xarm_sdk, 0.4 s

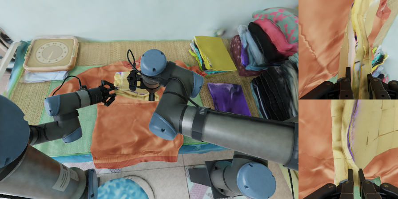R 415 -55 186, 23 -6 -97, 96 -14 24, 9. L 461 124 143, 48 -71 -51, 73 0 69, 22. Camera 72 12 781, 45 -7 -89, -9 -100 4
right.set_servo_cartesian([414.8, -54.7, 185.9, 166.1, 1.7, 81.5])
right.set_gripper_position(88)
left.set_servo_cartesian([460.7, 124.2, 143.0, 126.5, 31.3, 55.2])
left.set_gripper_position(213)

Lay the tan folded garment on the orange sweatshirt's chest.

right.set_servo_cartesian([380.5, -54.5, 117.4, 171.7, 2.2, 81.7])
right.set_gripper_position(3)
left.set_servo_cartesian([423.7, 124.7, 72.9, 132.0, 33.8, 58.2])
left.set_gripper_position(4)
